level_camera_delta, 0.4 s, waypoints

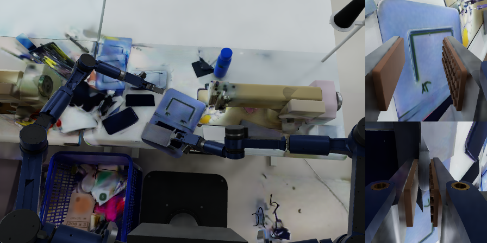R -32 1098 227, -65 69 32, -63 -72 30, 8. L -106 1101 442, 80 59 -14, 50 -76 -41, 29. Camera 1174, 0 97 26, 100 0 0

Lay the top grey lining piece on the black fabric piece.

R511510493499501500495 L500500500500500500501
